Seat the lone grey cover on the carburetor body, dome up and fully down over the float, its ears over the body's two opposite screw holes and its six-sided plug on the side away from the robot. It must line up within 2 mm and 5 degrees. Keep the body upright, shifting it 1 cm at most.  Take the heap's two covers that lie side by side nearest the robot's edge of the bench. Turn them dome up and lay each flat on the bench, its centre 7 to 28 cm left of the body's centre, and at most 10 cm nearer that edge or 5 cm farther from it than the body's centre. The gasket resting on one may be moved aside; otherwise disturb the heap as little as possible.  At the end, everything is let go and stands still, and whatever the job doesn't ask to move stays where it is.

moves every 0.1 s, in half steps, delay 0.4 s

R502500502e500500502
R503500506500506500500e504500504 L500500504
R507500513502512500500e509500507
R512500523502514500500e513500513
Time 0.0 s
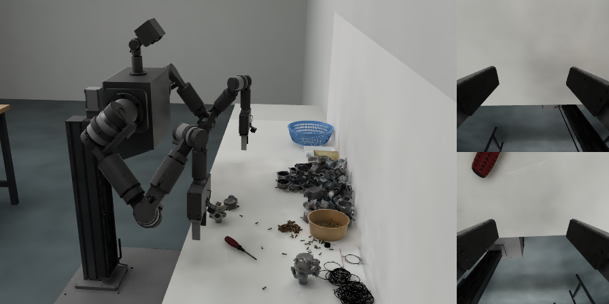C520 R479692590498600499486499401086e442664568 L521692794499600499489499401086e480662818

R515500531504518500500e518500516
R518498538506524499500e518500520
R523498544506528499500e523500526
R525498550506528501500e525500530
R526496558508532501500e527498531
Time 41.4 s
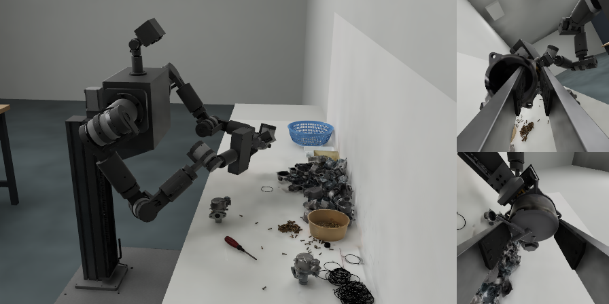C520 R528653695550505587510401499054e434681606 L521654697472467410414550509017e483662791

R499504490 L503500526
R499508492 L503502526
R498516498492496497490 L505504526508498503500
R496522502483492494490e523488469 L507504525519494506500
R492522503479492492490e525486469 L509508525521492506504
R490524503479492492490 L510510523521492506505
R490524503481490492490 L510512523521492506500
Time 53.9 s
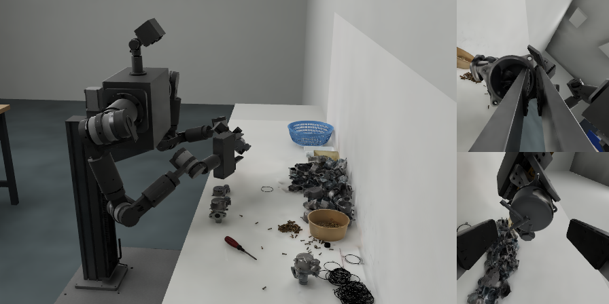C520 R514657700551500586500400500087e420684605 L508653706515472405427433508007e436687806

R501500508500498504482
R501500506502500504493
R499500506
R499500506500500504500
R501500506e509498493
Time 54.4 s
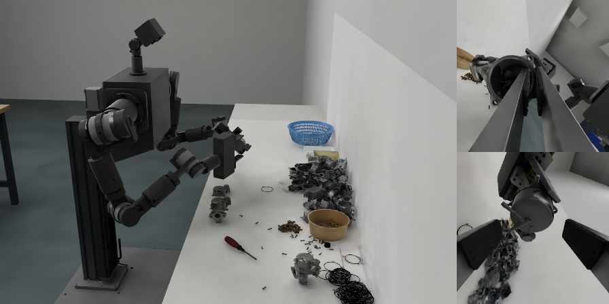C520 R514658701550500587501400500074e420684605 L508653706516472405426433508007e436687806

R500500504502498502500e509498489
R498502504502498502500
R500502504
R500500504500500504500
R501500506
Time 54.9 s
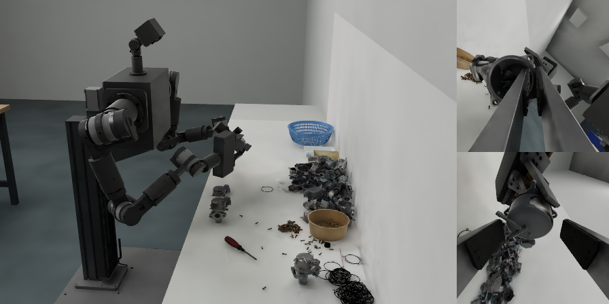C520 R514657703549501587504400498070e421684607 L508653706516472405426433508007e436687806

R501500506500500502500e507498491
R498500504502500504500e509498487
R498502504
R502500504
R500500504500498502500
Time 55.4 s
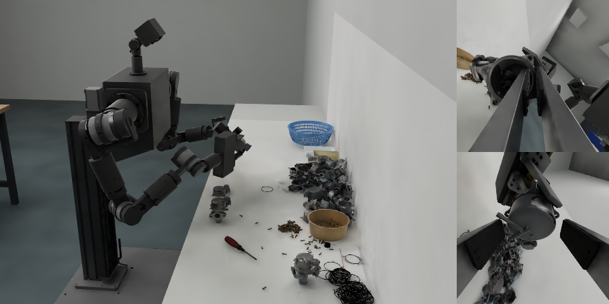C520 R514657704549501587507400497070e421684607 L508653706516472405426433508007e436687806

R500500500500498502460
R500500500500500500460
R500500500500502500460
R500500500500500500460
R500500500500500500460
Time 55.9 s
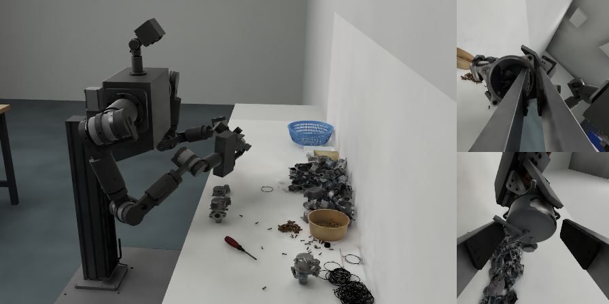C520 R514658705549501587508400497062e423684606 L508653706516472405426433508007e436687806

hold
hold
hold
hold
L500502500500500500514
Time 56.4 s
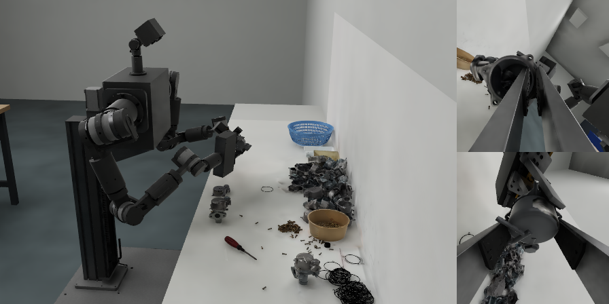C520 R514658705549501587508400497054e423684606 L508653706516472405427433508007e436687806

L500500500500500500511
hold
hold
hold
hold
L501500512
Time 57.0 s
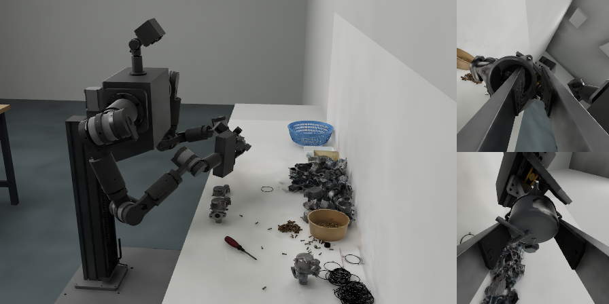C520 R514658705549502587509400497054e422684606 L508653706516472405426433508018e436687807

L502500522
L503488532
L502476540
L504464554500500500512
L507454564500502500512
L507452568500500498524
L505454568500500498521
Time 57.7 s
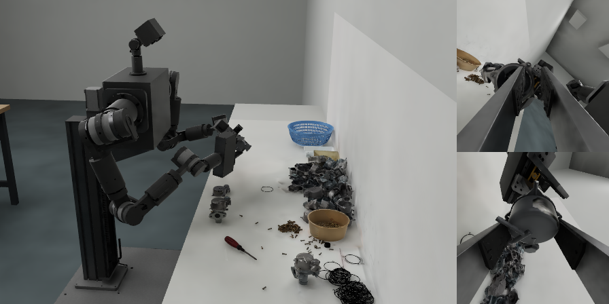C520 R514658705549502587509400497054e422684606 L509651712516472405427433508018e436686810

L502474538502500500505
L501492508e509486531
Le497504492
Le494510479
Le494510479
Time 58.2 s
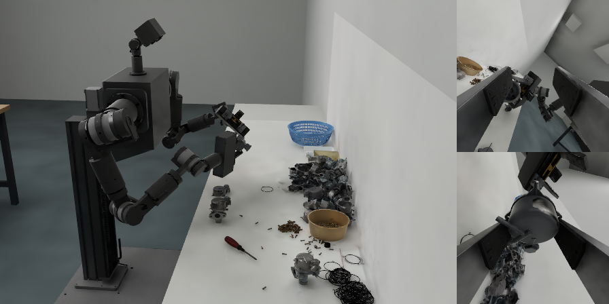C520 R514658705549502587509400497054e422684606 L510640728515471405426433509050e438682822

Le494508483
L500500500500500500500
R496510496490494497490
R491522493481490492490
R489524491479488490490
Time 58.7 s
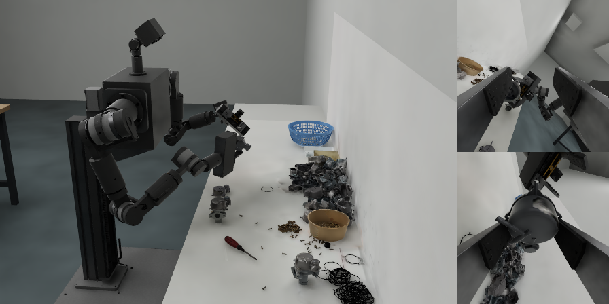C520 R514658705549502587509400497054e423684605 L511640729515472405426433509050e440680828

R491524489479488490490
R491524489479488490490
R489524489479488490490
R489522489477488490490
R491522489477490490490
R491522489479490488490e519488486
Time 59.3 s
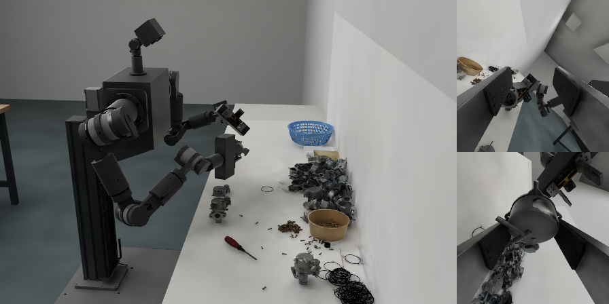C520 R512664703541513590501401514054e429681598 L510640729515472405426433509050e440680828

R489524489479488490490
R489524489479488490490
R489522489479488490490
R489522489479488490490
R489524489477488490490
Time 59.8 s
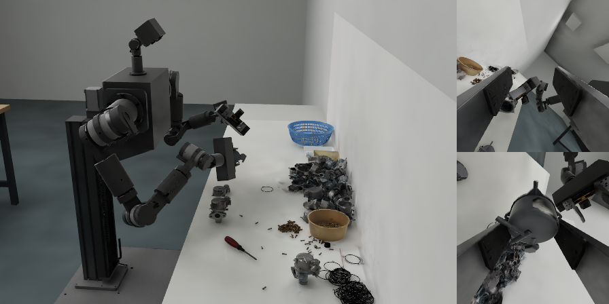C520 R509670700533529590489407534054e436677592 L510640729514472405426433509050e440680828

R491522489477490490490
R491522489479488490490e516490500
R489524489479488490490e516490502
R489522489479490490490
R489522487479488490490
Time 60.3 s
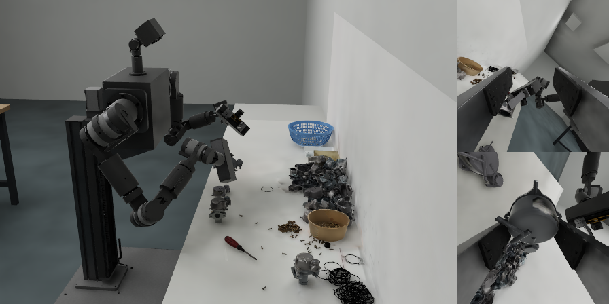C520 R505676697526544586476417550054e443673589 L510640729514472405426433509050e440680828

R491522487479488490490
R491522489479488490490
R489522489477488488490
R489522487477490488490
R489524489479488490490e513494513
